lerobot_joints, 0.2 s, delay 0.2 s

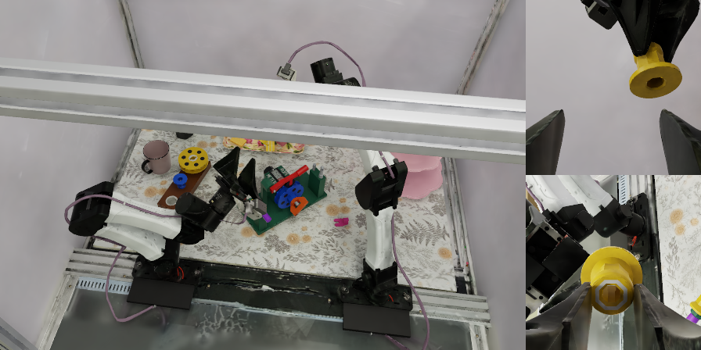R joints 30 111 132 -68 -67 0, 257 31 388, -24 93 -28, 73 -2 -68, 27. L joints -81 52 18 72 -35 95, 162 84 371, 66 -55 52, 19 -54 -82, 62. Camera -585 -59 1262, 62 8 -78, 13 -99 0
{"right_j1.pos": 29.9, "right_j2.pos": 111.5, "right_j3.pos": 131.8, "right_j4.pos": -68.0, "right_j5.pos": -67.2, "right_j6.pos": 0.3, "right_grip.pos": 32, "left_j1.pos": -81.3, "left_j2.pos": 52.4, "left_j3.pos": 18.2, "left_j4.pos": 71.6, "left_j5.pos": -34.9, "left_j6.pos": 94.9, "left_grip.pos": 72}

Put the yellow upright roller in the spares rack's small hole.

{"right_j1.pos": 32.6, "right_j2.pos": 104.9, "right_j3.pos": 121.3, "right_j4.pos": -51.3, "right_j5.pos": -72.2, "right_j6.pos": 15.5, "right_grip.pos": 0, "left_j1.pos": -81.3, "left_j2.pos": 52.4, "left_j3.pos": 18.2, "left_j4.pos": 71.6, "left_j5.pos": -34.9, "left_j6.pos": 94.9, "left_grip.pos": 72}
